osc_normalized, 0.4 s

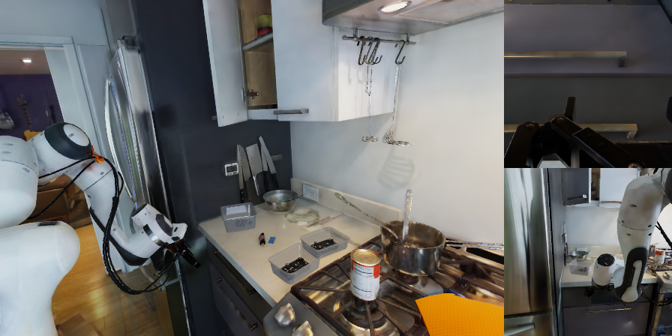R 553 238 -55, 47 -16 -87, 33 94 0, 88. Camera 6 -579 580, 75 62 -25, 62 -78 -9

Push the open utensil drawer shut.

done
